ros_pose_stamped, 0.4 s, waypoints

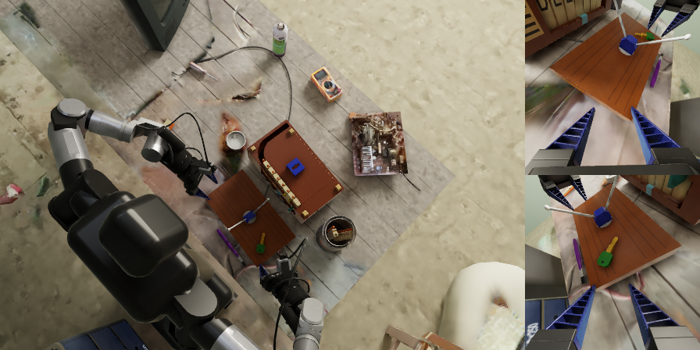R 225 -264 37, 15 73 -67, 83 -46 -32, 62. L 265 68 36, 10 -74 -67, -87 -39 29, 69. Camera 210 -256 1451, 15 16 -97, 70 -71 -1
right_pose: {position: {x: 0.2247, y: -0.2638, z: 0.0374}, orientation: {x: -0.817, y: -0.410, z: -0.250, w: 0.320}}
right_gripper: {position: 0.0621}
left_pose: {position: {x: 0.2655, y: 0.0682, z: 0.0361}, orientation: {x: 0.796, y: -0.449, z: 0.247, w: 0.323}}
left_gripper: {position: 0.0691}

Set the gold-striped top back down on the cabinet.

right_pose: {position: {x: 0.2257, y: -0.2536, z: 0.0317}, orientation: {x: -0.817, y: -0.409, z: -0.250, w: 0.322}}
right_gripper: {position: 0.0623}
left_pose: {position: {x: 0.2628, y: 0.0553, z: 0.0326}, orientation: {x: 0.794, y: -0.450, z: 0.248, w: 0.326}}
left_gripper: {position: 0.0697}
